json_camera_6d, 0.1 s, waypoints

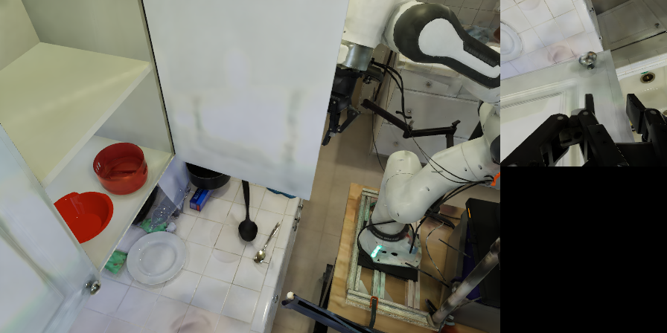R 158 -69 842, -26 86 44, 76 46 -45, 32. Camera 1214, 0 -67 -74
{"arm": {"position": [0.158, -0.069, 0.842], "rotation": [0.588, -0.216, 0.779, 0.765, 0.462, -0.449], "gripper": 0.032}}

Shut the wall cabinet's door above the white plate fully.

{"arm": {"position": [0.132, -0.062, 0.868], "rotation": [0.594, -0.188, 0.782, 0.753, 0.472, -0.458], "gripper": 0.032}}
